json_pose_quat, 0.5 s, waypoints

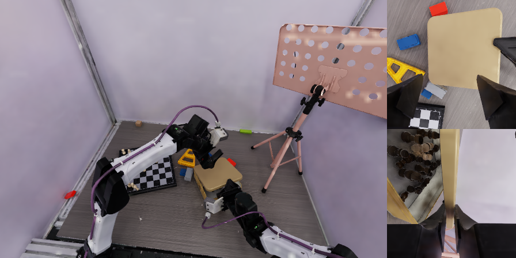R 305 -157 114, 84 42 -36, 32 16 93, 13. L 375 -60 196, 31 -62 -73, -89 -46 1, 85. Camera -89 -22 828, 71 5 -71, 9 -100 3
{"right": {"position": [0.305, -0.157, 0.114], "rotation": [0.300, 0.433, 0.700, 0.482], "gripper": 0.013}, "left": {"position": [0.375, -0.060, 0.196], "rotation": [0.199, 0.795, -0.480, 0.313], "gripper": 0.085}}

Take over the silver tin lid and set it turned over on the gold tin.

{"right": {"position": [0.294, -0.163, 0.088], "rotation": [0.288, 0.446, 0.712, 0.459], "gripper": 0.009}, "left": {"rotation": [0.199, 0.795, -0.480, 0.314], "gripper": 0.086}}
